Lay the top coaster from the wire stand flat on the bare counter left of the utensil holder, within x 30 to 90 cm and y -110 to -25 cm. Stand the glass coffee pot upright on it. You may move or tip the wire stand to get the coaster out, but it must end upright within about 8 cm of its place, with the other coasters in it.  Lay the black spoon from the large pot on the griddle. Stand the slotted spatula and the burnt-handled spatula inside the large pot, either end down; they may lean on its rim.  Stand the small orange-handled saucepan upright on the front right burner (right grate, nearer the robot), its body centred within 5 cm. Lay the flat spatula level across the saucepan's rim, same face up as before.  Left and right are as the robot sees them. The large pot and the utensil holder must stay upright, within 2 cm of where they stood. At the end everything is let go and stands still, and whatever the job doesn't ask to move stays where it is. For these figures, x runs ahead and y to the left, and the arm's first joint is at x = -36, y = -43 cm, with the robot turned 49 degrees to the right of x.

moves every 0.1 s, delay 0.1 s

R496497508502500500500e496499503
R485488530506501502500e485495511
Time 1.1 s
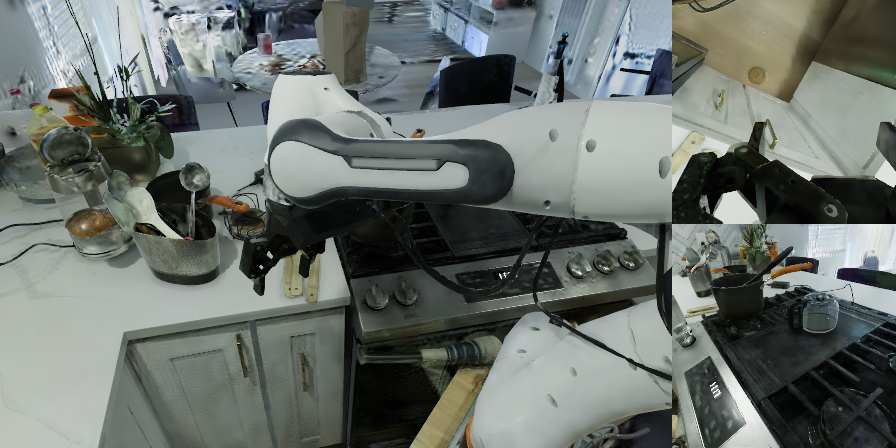C539 R475635373485597483426478436084e586565320

R469476564512503504500e469491523
R453463601518504505500e451488537
R443455632523505505500e435488551
R454467605517504503500e444491544
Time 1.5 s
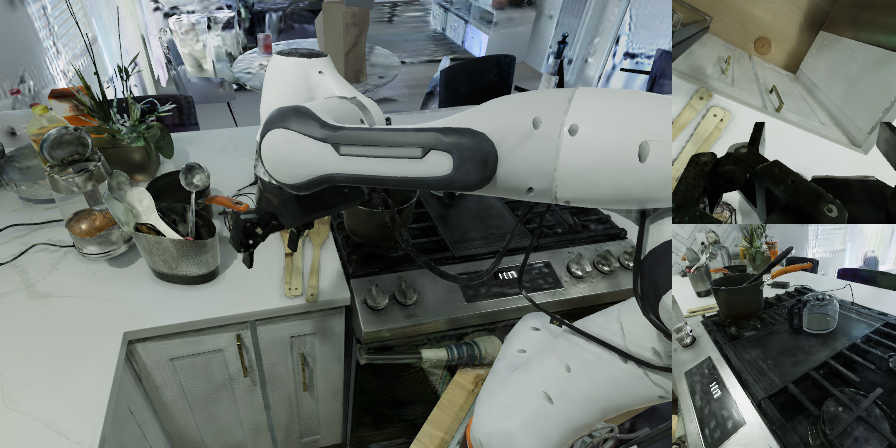C539 R468629389479598496425481436084e581564324

R453468614518503502500e439496551
R454468622520503502500e438502555
R465472596517502501500e452503543
R468472598517502501500e452507545
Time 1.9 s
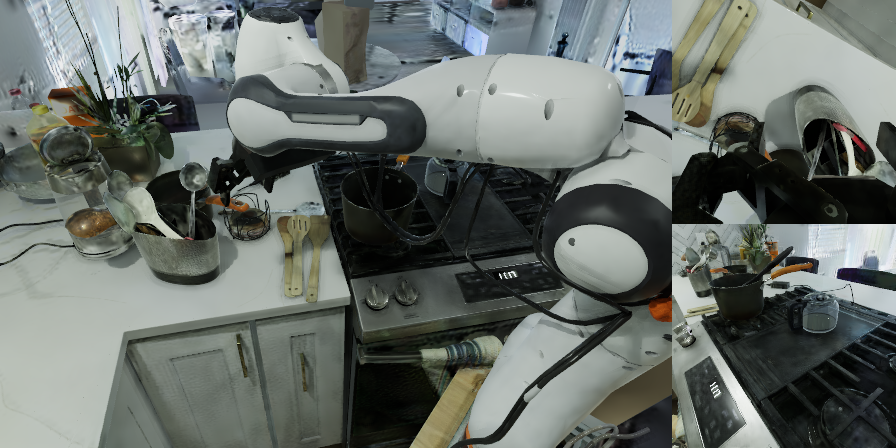C539 R454619420475595516423490437084e566562335

R472475589516501500500e457509541
R477477576514500500500e465509534
R484484552510499500500e475507524
R490490531506499500500
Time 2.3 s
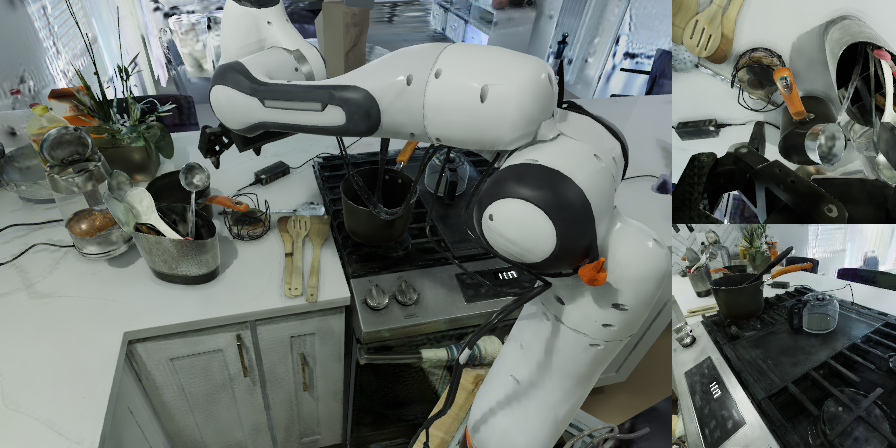C539 R447614443474592529421497439084e556564345

R494493517504499499500
R498493510503498499500
R499493508503499499500
R499494507
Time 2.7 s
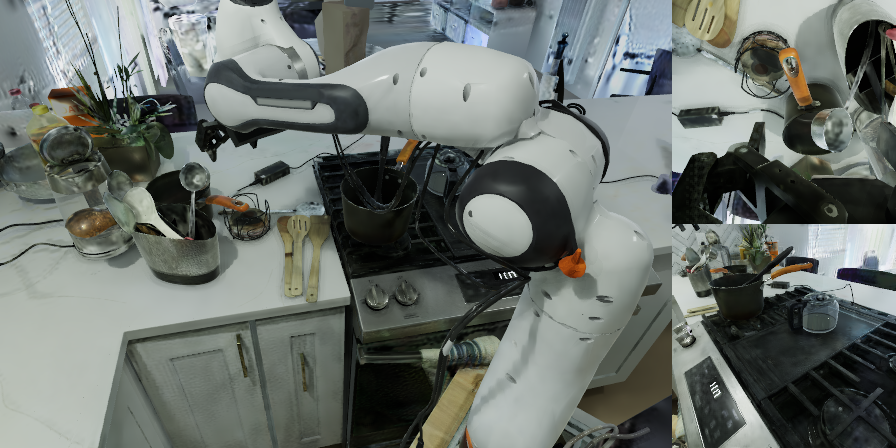C539 R445613447474591532421499439084e553565347

R499496506
R499499505
R500501503
hold
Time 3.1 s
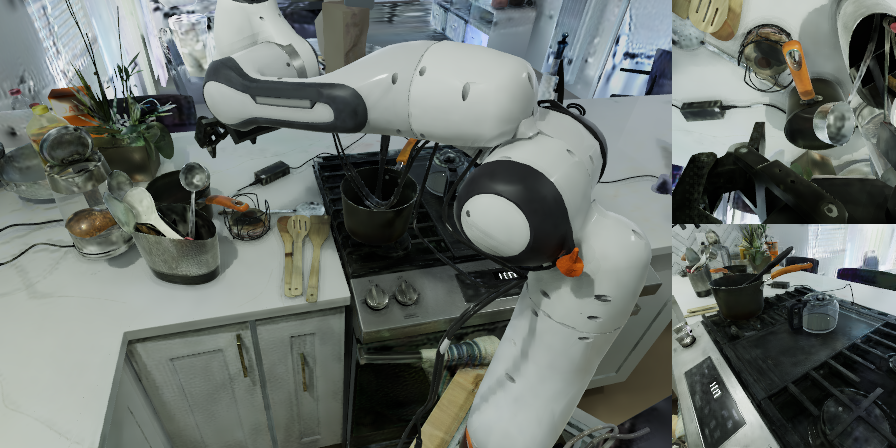C539 R444611448474591533421500438084e552565348

hold
hold
hold
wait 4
R499510502498497499467
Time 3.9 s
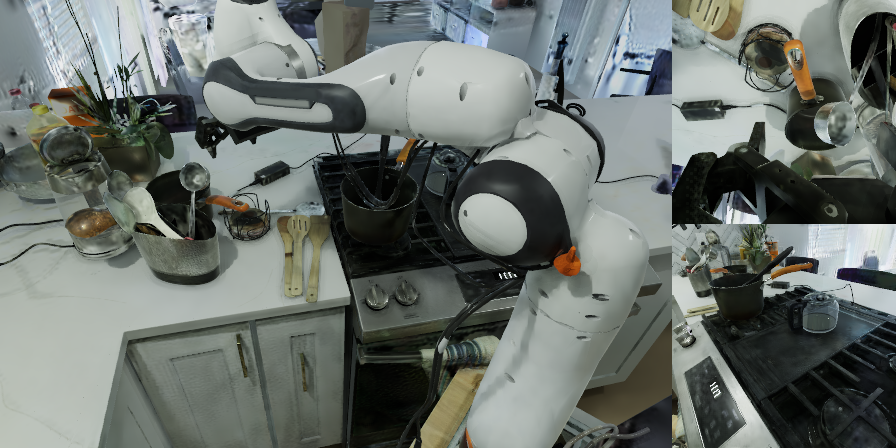C539 R444612449474591533422501438084e552565348

R498521505497494498467
R496532507496491497470
R494540509495490497481
R492543509494490498491
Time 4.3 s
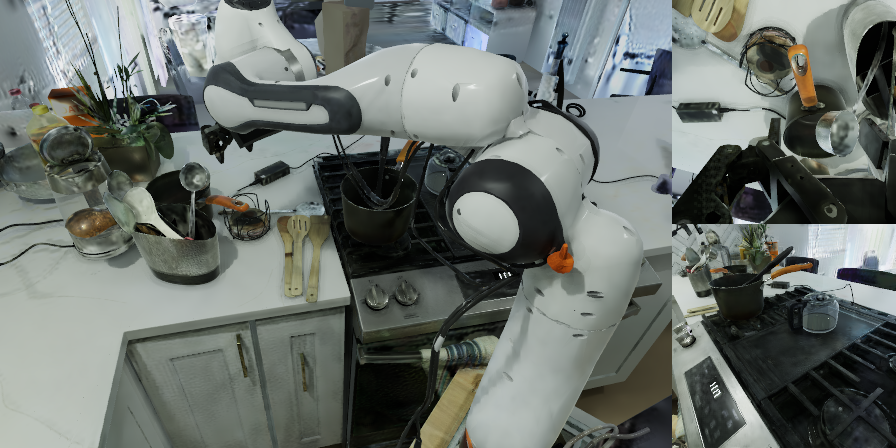C539 R445615450476592532424503435061e551565349

R491543510494489498500
R490541510494489498500
R490539510494489498500
R490526508496492500500
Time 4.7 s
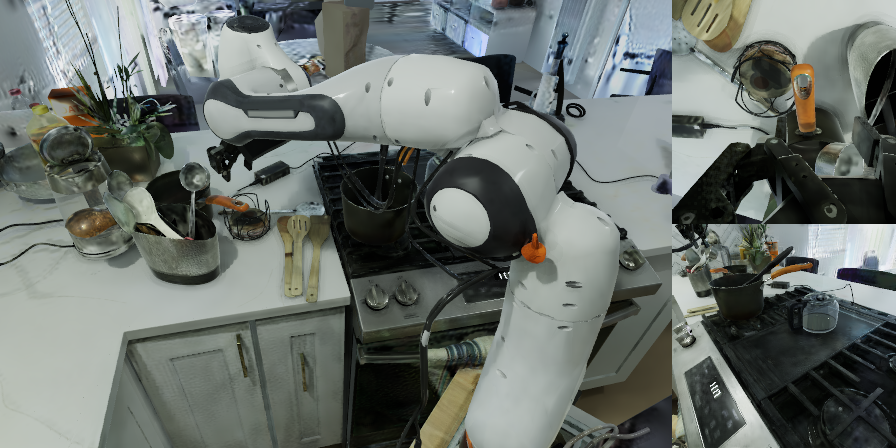C539 R444630453478594524433503426052e546568354

R490523507496493500500
R491519506497494500500
R491518505497494500500
R491516504497495501500
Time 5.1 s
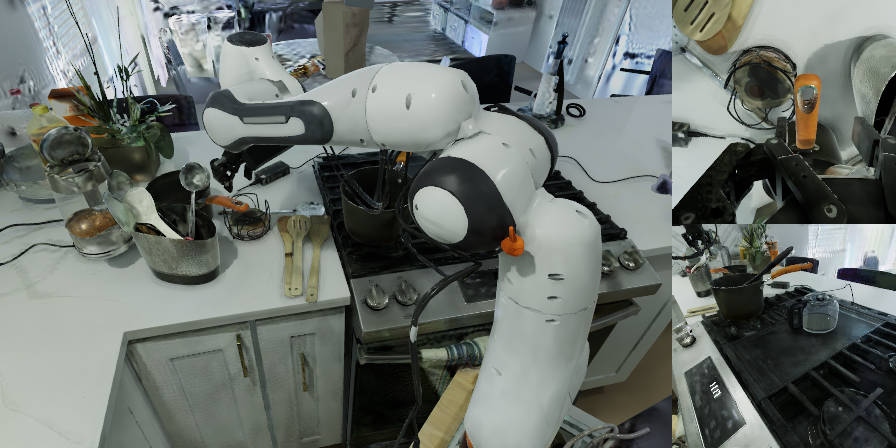C539 R443637455479596520438503421052e543570358

R492514503497496501500
R492512503497497501500
R492510502497497501500
R492509502497497501500
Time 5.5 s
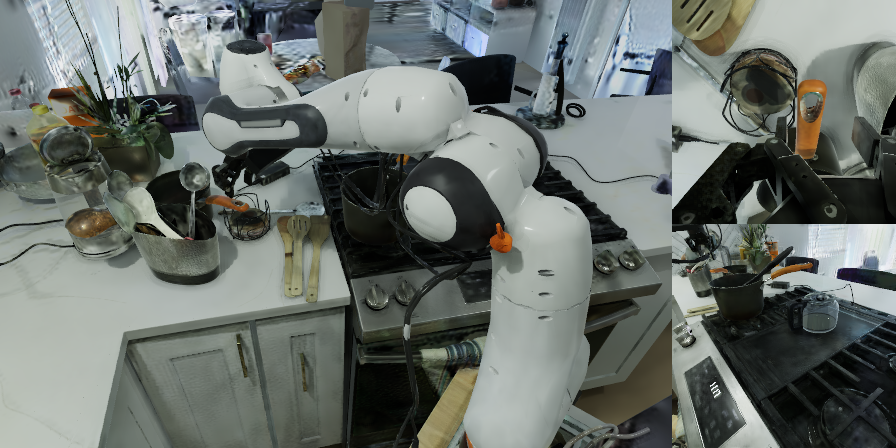C539 R442642456480596518442503419052e541571360

R493509501497497501500
R493509501497497501500
R494507499497498501500
R494504498497499502500
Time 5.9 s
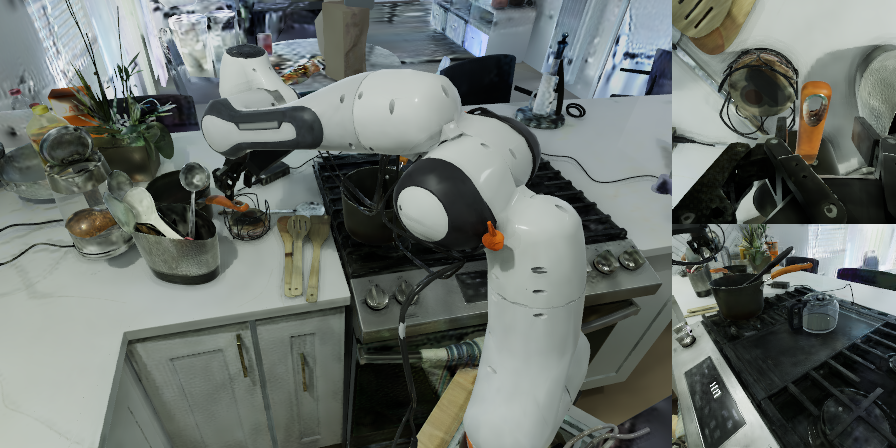C539 R442644457480597517444503417052e540572361

R494502497497499502500
R494500497497499502500
R495500497
R495500497
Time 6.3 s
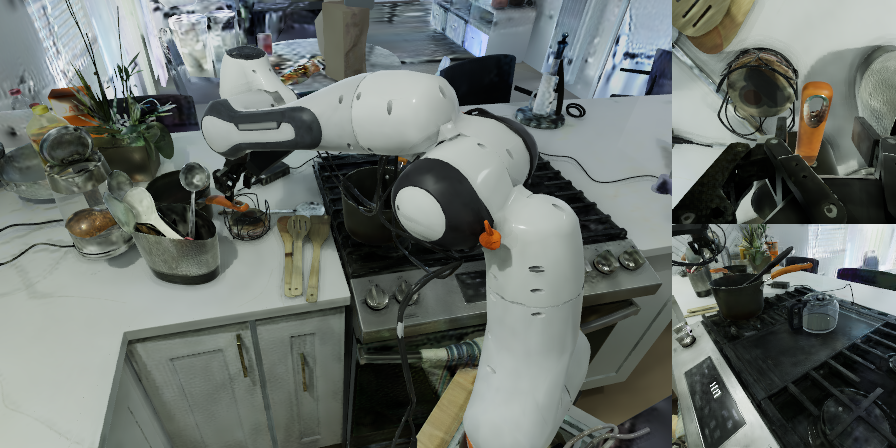C539 R441645458480597516445502417052e539573362

R497501497
R498501498
hold
hold
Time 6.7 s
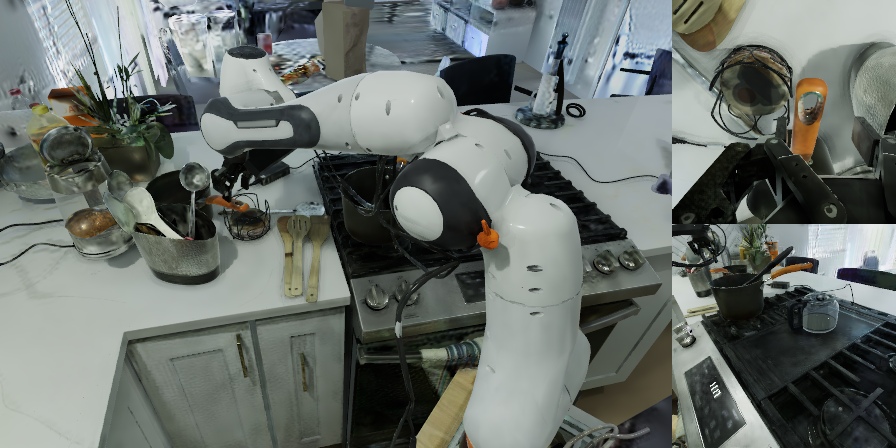C539 R440645457478597514445500417052e539573362

hold
hold
hold
hold
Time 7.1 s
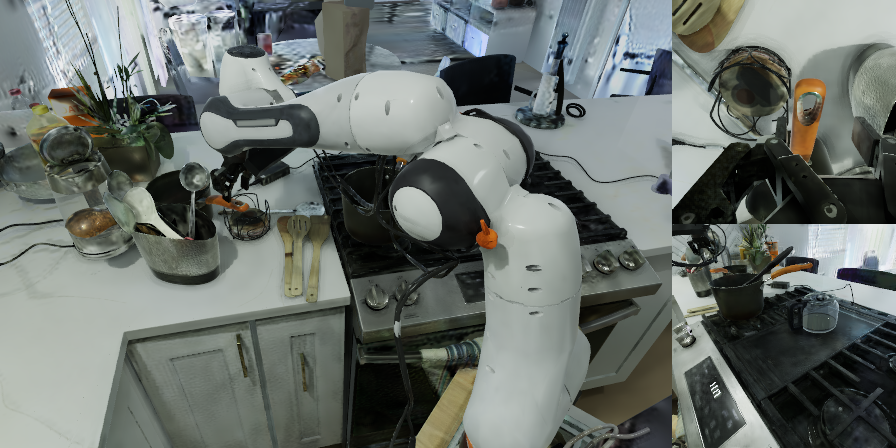C539 R440645457479597514445499417052e538573363

hold
R499507501
R498515502
R498515502
R497517503
R496517504
R495515505
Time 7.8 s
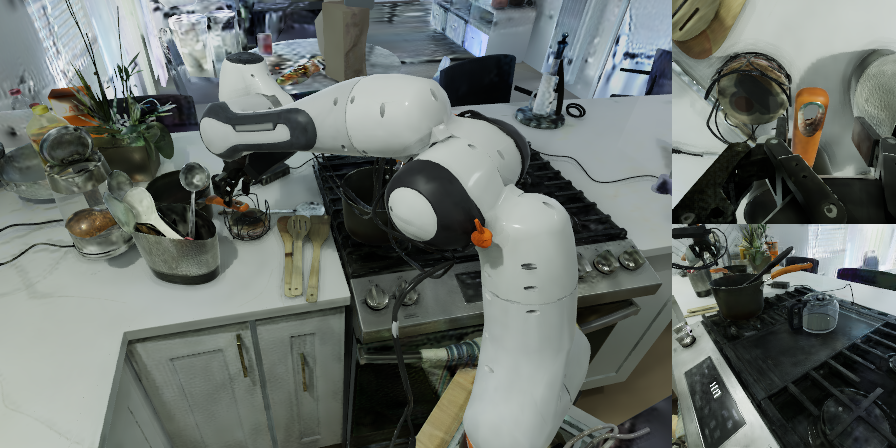C539 R440649457480597512445499416052e537574364

R495512505503501502500
R495510505503501502500
R496510504503500502500
R496510503
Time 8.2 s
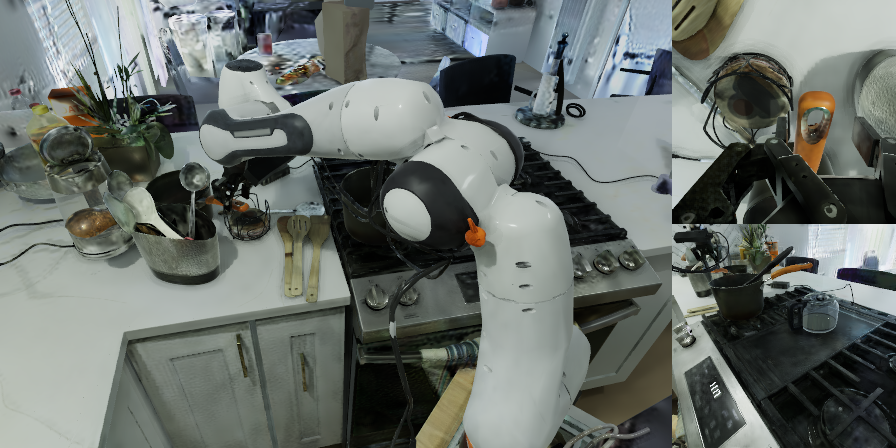C539 R439653458480597512445499417052e536575365

R496511502
R497512502
R497509501
R498506501
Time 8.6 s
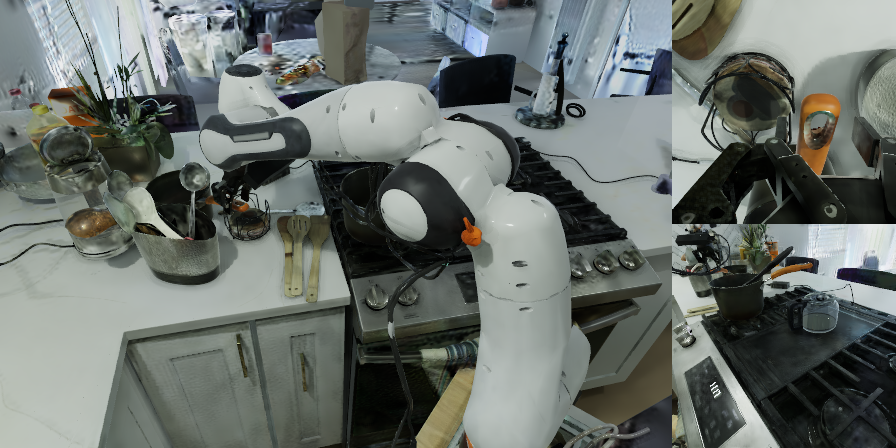C539 R438655459480597512445499416052e535576366

R498503500
R498502500502500502460
R498502500502500502460
R498502500502500502460
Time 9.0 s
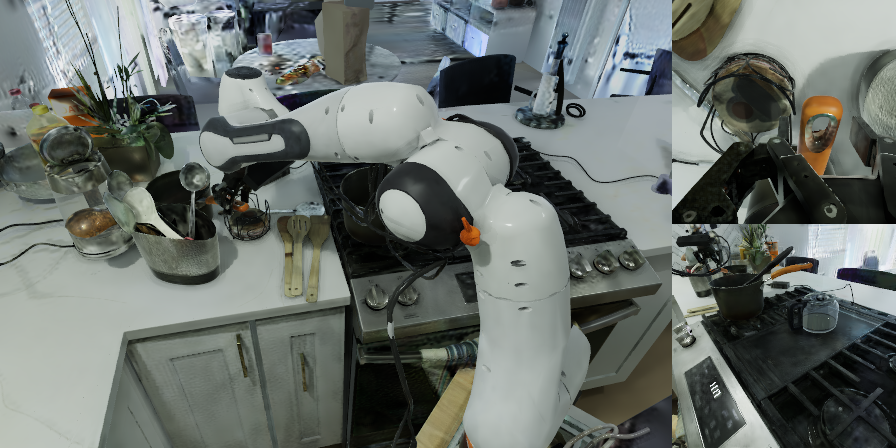C539 R438656459480597513445499416044e535576366

R499502499502500501461
R500501498501500501471
R501501497501500500471
R502500497500500500471
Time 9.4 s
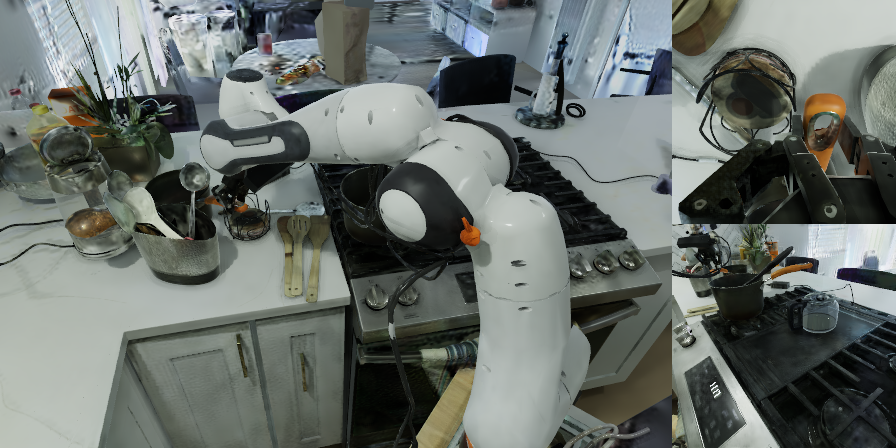C539 R437657460479597514445500416029e535576366

R502500497
R502499497
R502499498
R501499498
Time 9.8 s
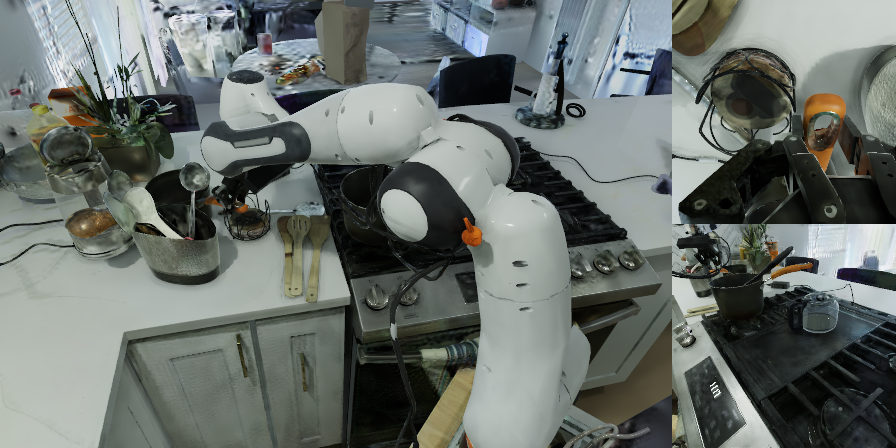C539 R437657459478597514445500417029e535576365

R501499498
R501499498
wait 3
R504499495
R507499490
R510499486
R512500483
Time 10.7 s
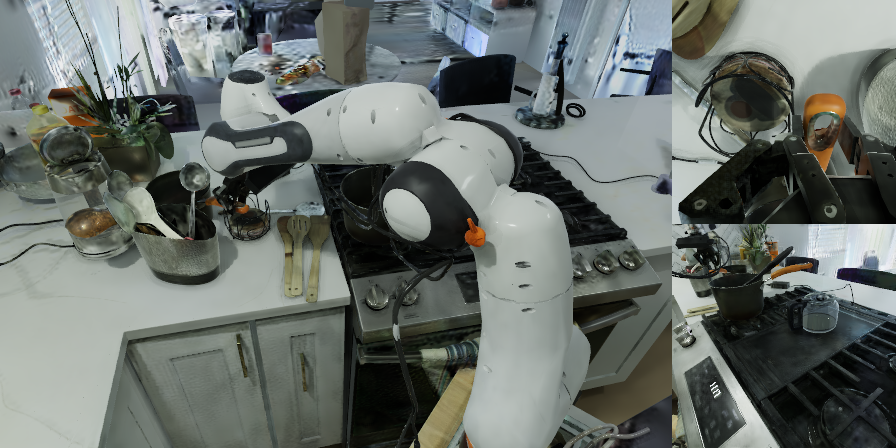C539 R439657458478597514445500416029e536575364

R509500487
R508500488
R507501490
R506501492
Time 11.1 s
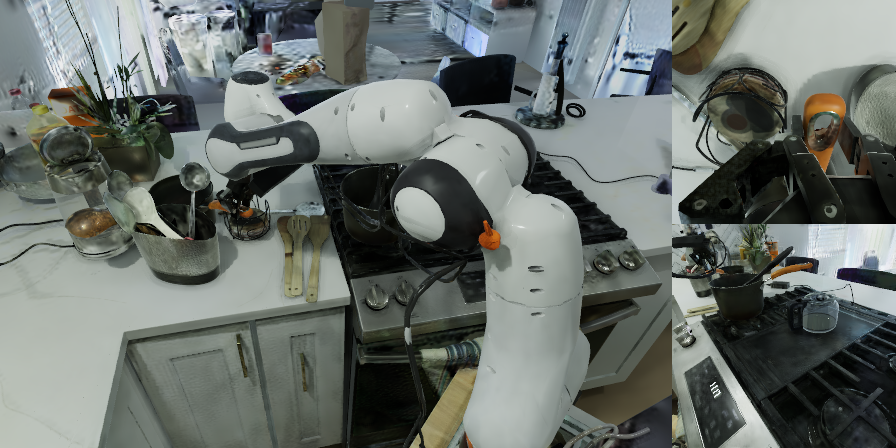C539 R442656454479597513445499416029e539573362

R504501495
R504501496
R504501496
R504501495
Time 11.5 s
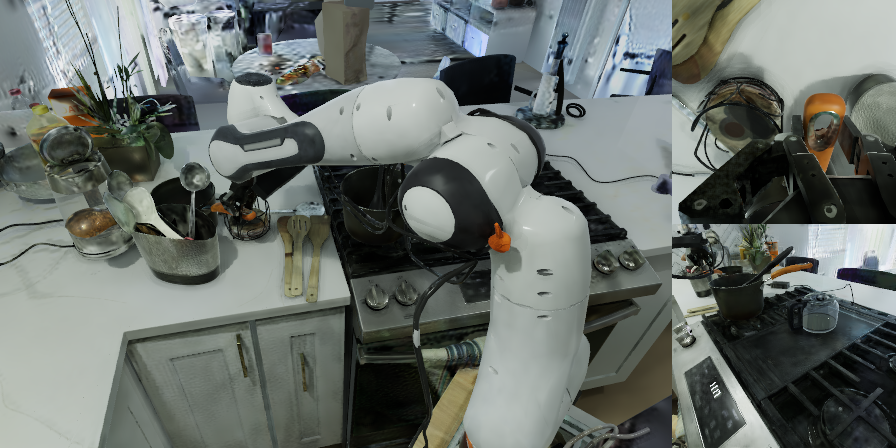C539 R443656452480597512446499416029e541571360

R503500495
R502500497
hold
R499500502
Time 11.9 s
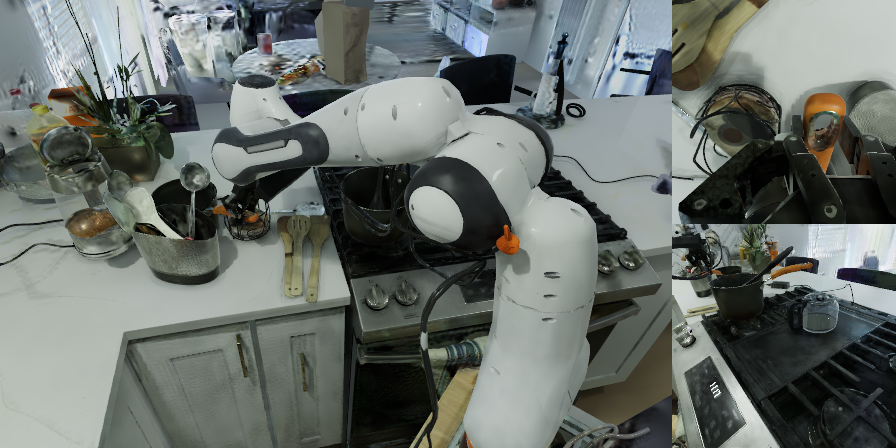C539 R445657449480597512446499416029e542570358

R498500503
R497500504
R497500504
R497499504
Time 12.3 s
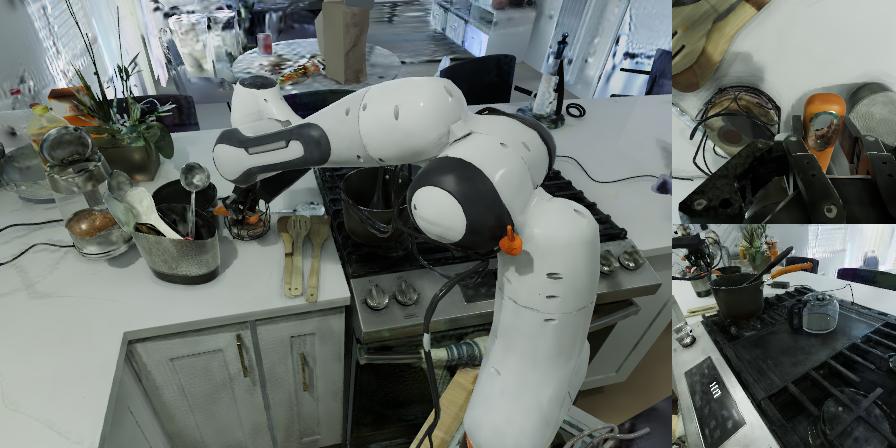C539 R445657449479597512446499416029e543570358

R497499504
R498499503
R499500503
R499500503
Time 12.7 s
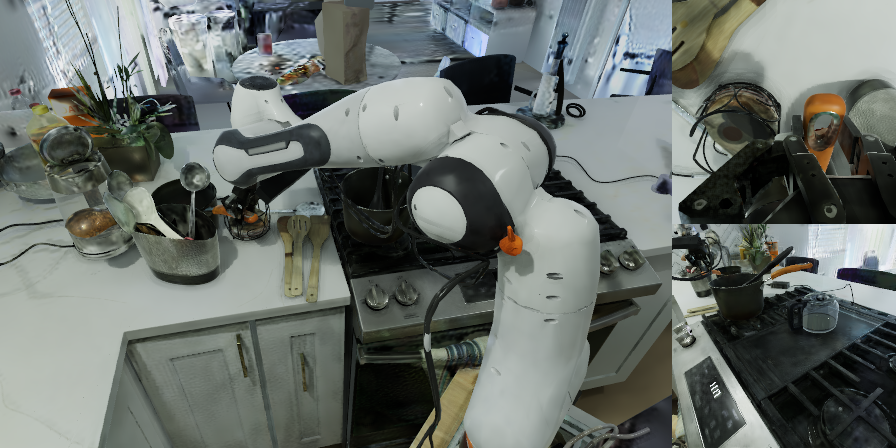C539 R445657449478597513446499416029e543570358

R500500502
R500500502
R500501502
R500501502
R500501502
R500501502
R500501502
R500501502
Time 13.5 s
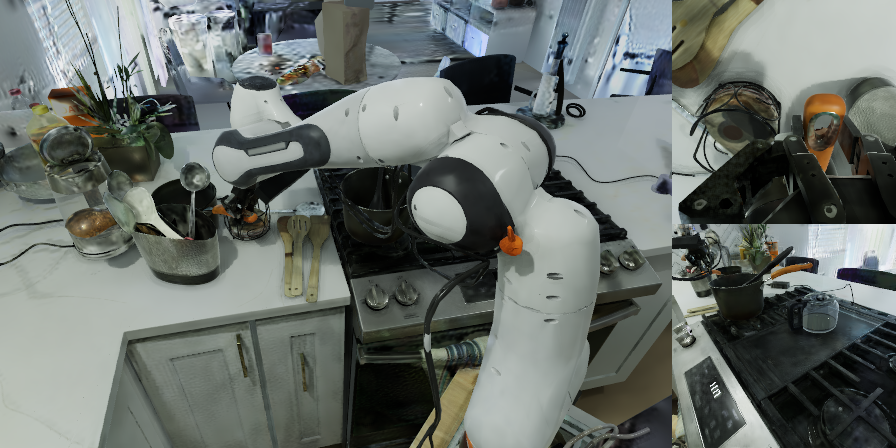C539 R445656449478597514445500416029e543570358

R500501502
R500501502
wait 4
R500500501500501500523
R500500501500501500523
R500500501500500500523
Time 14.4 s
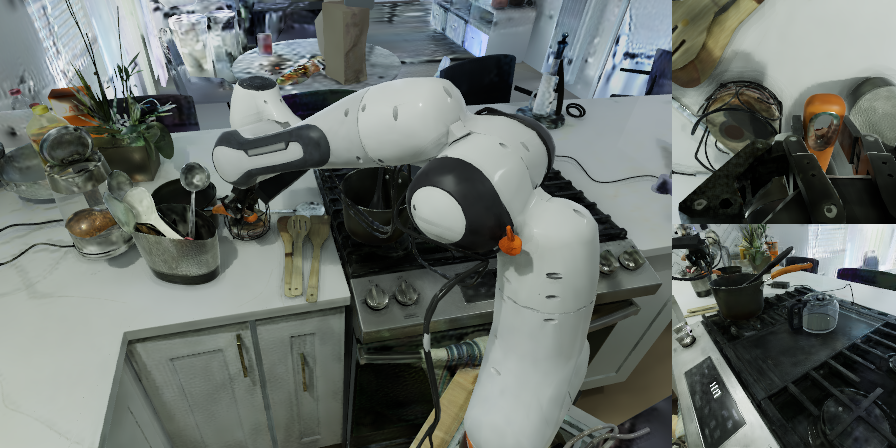C539 R445656450479597514445500417029e542570358

R499500499500500500515
R499498498500499501506
R499497498
R499497498
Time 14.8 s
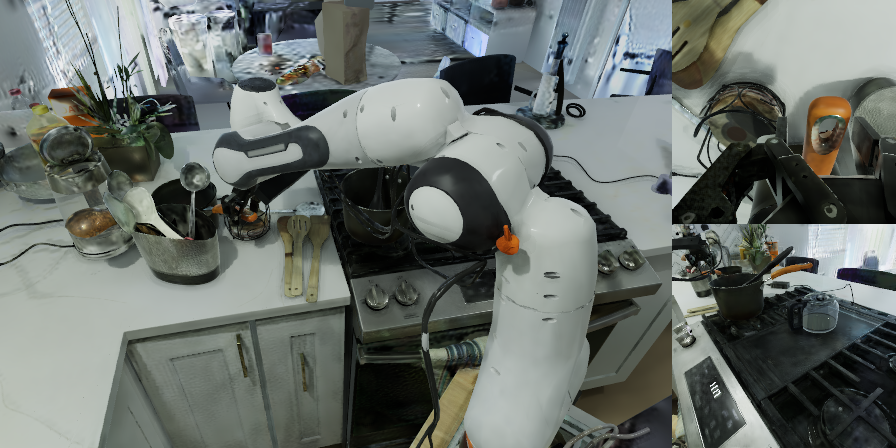C539 R445657451479597515444500417051e542570358

R500497497
R500498497
R500499497
R500499497
R500499497
R503486495
R506474493
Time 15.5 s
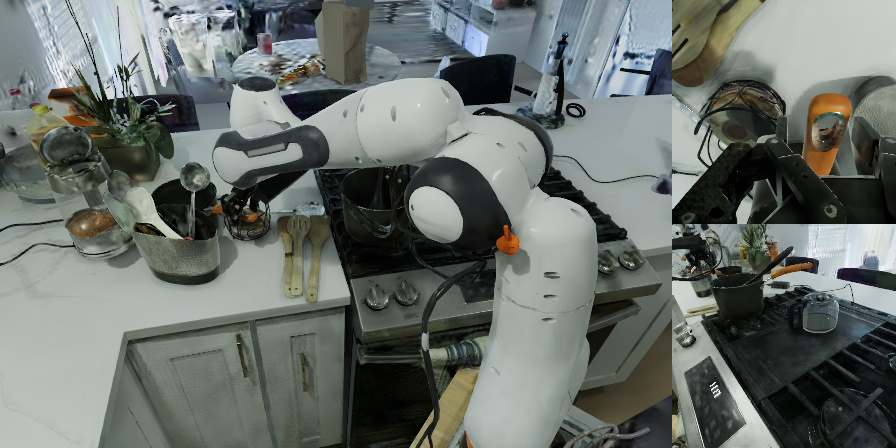C539 R444657451479597515444501417051e542570358

R506467500499501502500
R506465507499502503500
R503473520498503506500
R501483532498504508500
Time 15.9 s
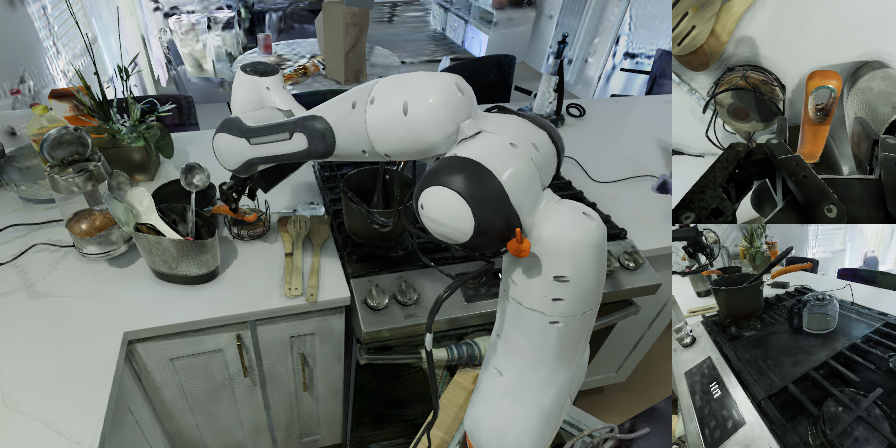C539 R444648452475595517444500417051e544569357

R499492541498505509500
R495498548499505510500
R490502552500506511500
R487503554500505511500
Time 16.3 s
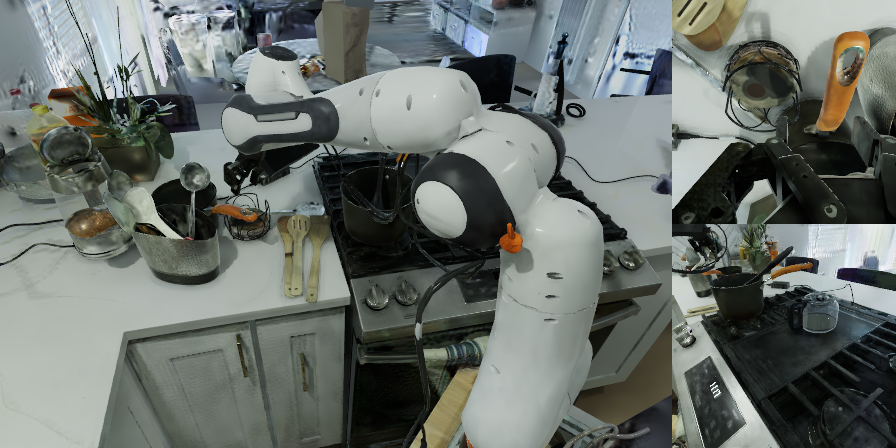C539 R444642461466593517440493420051e544570360

R486504555501505511500
R485503555501505512500
R485504555501506512500
R485504554501505512500
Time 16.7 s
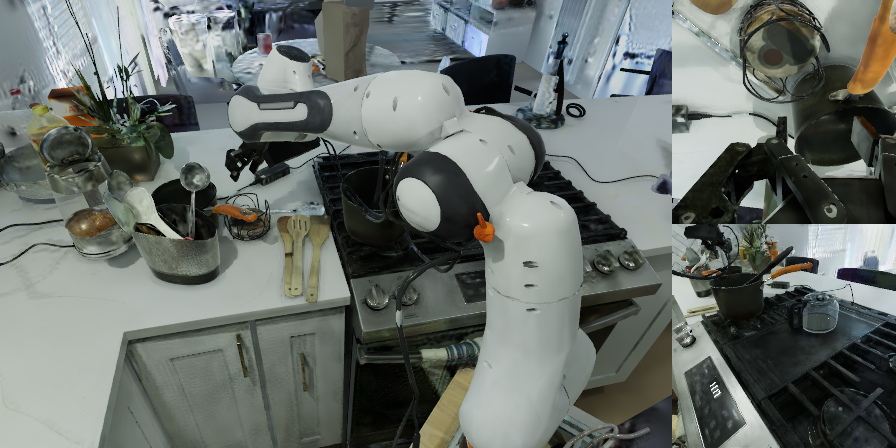C539 R441642475457588520437486424051e541574366

R488504541501504509500
R488504537501503508500
R488504533500503508500
R488503531500502508500
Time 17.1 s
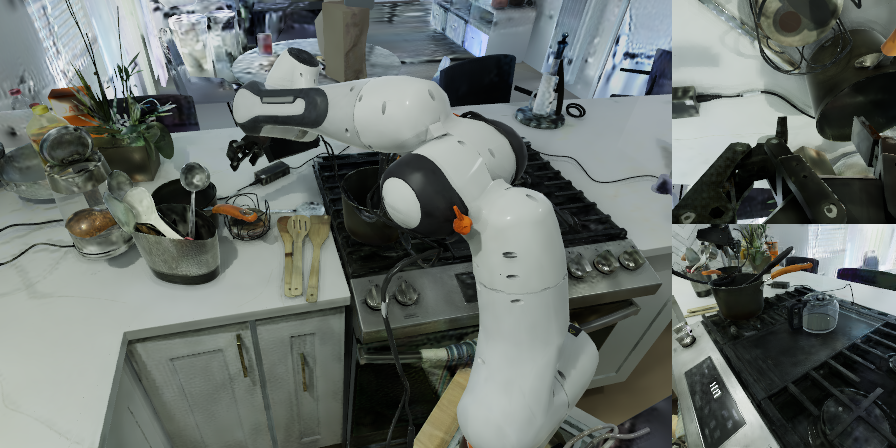C539 R439642485450584523435481427051e538578372

R490504528500502506500
R491505526501502505500
R491505522501501505500
R491504519500501505500
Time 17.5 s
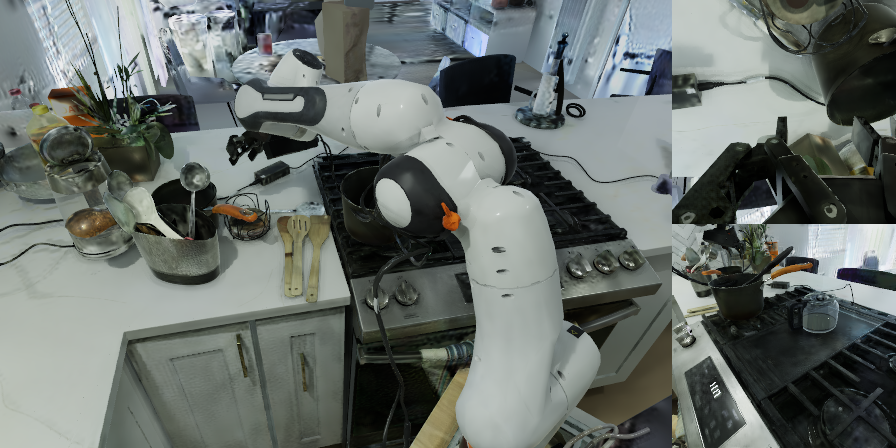C539 R437642492447581525434478428051e537581376

R493504518500501504500
R494504518500501504500
R494504518500501504500
R494505516500501504500
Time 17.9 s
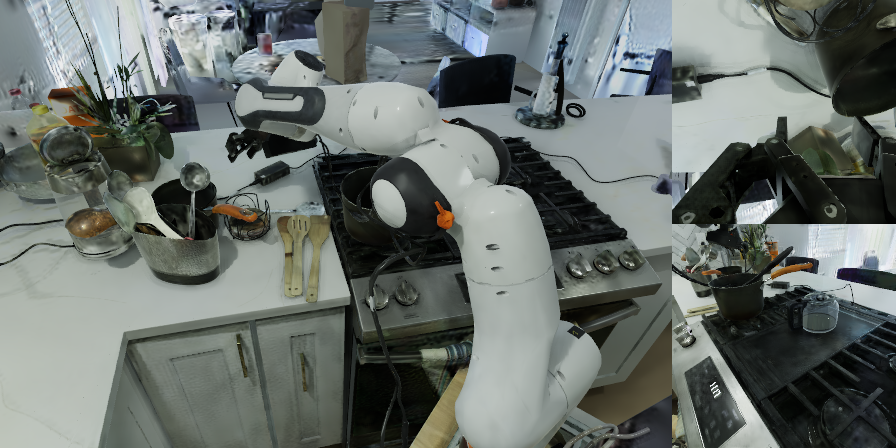C539 R436642495444579525434476429051e536583378

R495505513500500503500
R495505510
R496505508
R496504507
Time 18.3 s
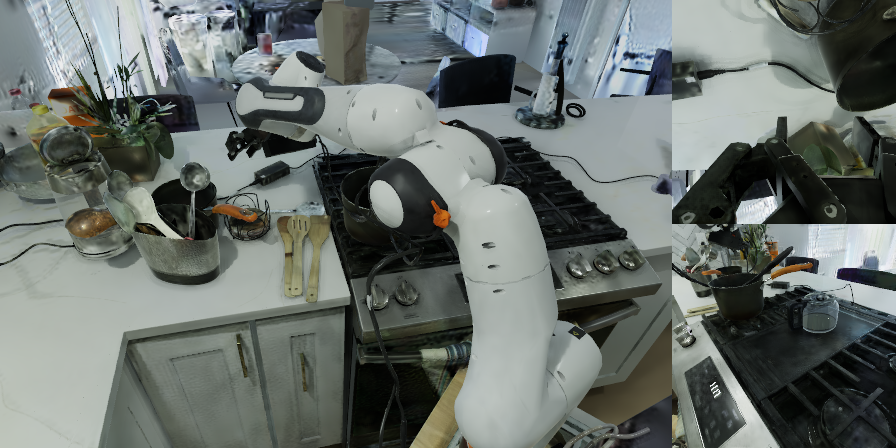C539 R435643497443578526434475430051e535585380

R497504506
R497504506
R498505506
R498504505
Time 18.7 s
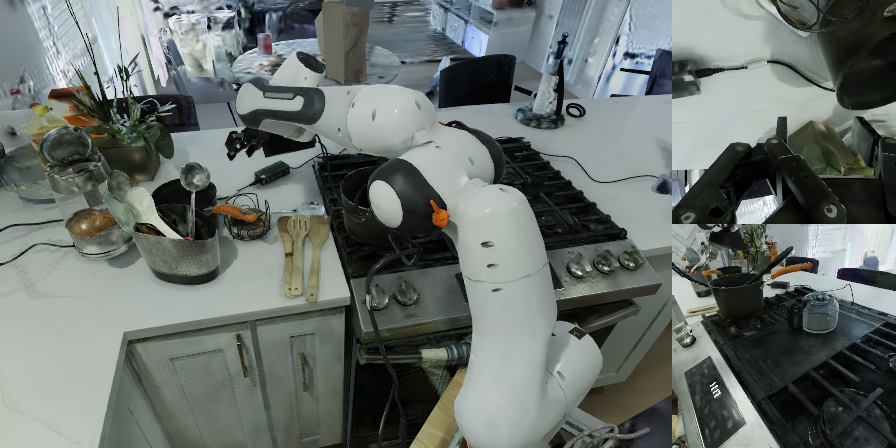C539 R435643498443578526434474429051e535585380

R499502503
hold
R499498499
R500498498
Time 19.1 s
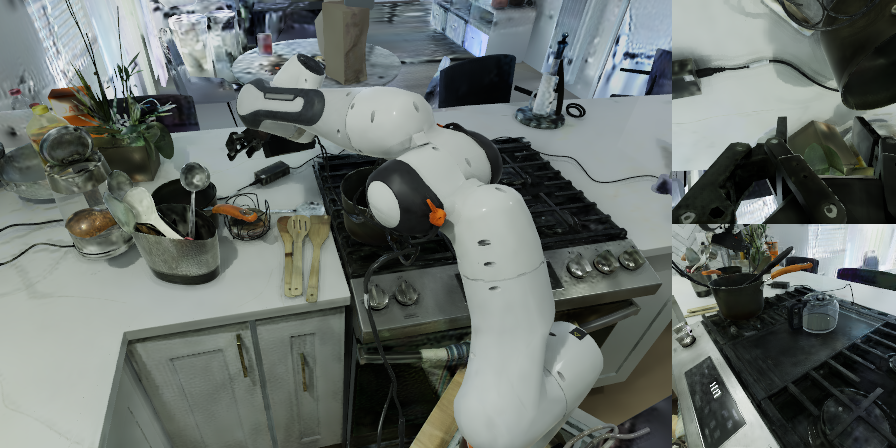C539 R434644499442577526434474429051e535587382

R500499498
R501500498
R501500498
R501500498
R501500498
R501500498
R501500498
R501500498
R501500498
R501500498
R501500498
R501500498
R501500498
R491506498499502501486
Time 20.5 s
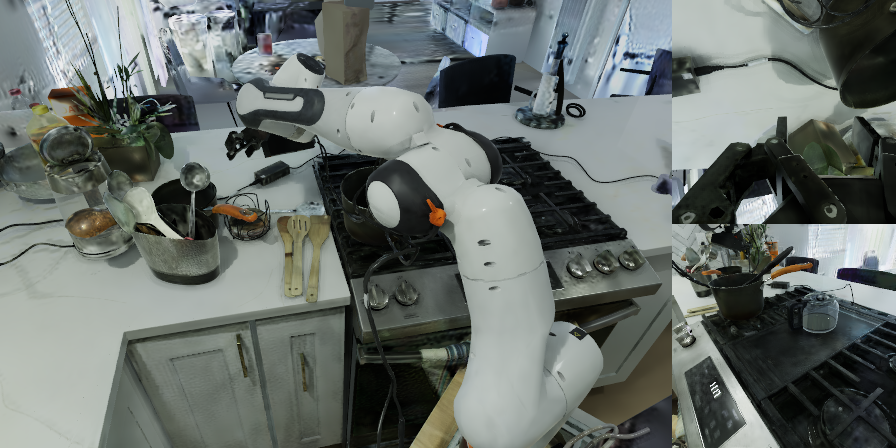C539 R434644499442577526434474429051e535587382

R481511497498503501486
R470518497498504502489
R463524500498505503500
R461528504498506503500
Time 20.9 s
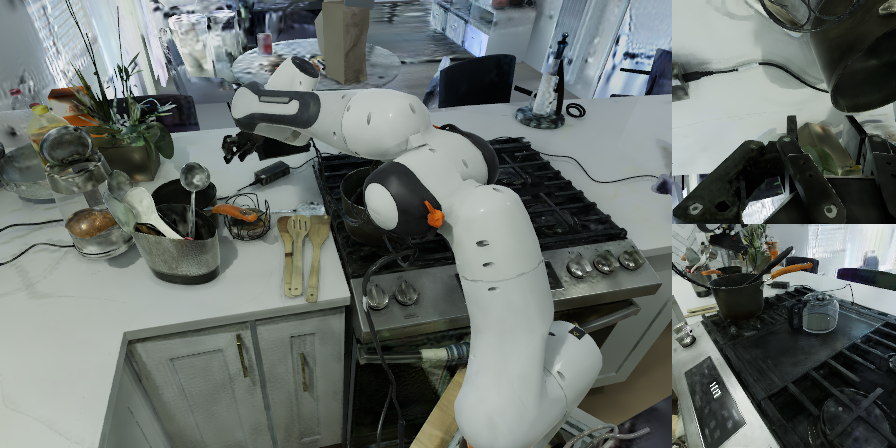C539 R430646496442577524434472430037e533587382

R462529508498506503500
R466526511499506503500
R471522513500506503500
R475520514500505502500
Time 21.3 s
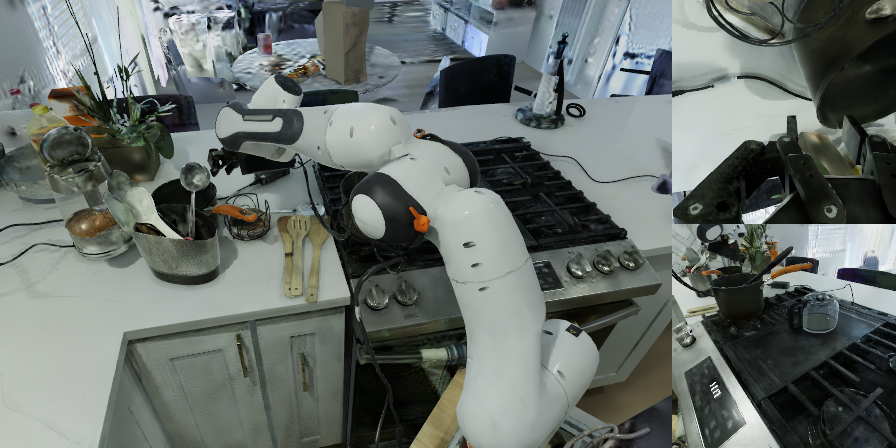C539 R420654494441577524432469433037e528592383

R477519513500505502500
R483513513500504502500
R486513512501503501500
R488513511501503501500
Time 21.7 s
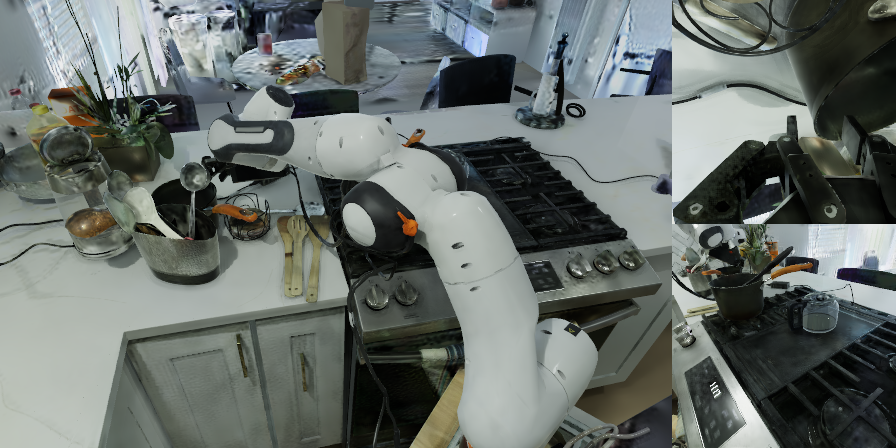C539 R416659494441577525431467435037e525596384

R490510510501503501500
R490510509
R491510508
R491510507
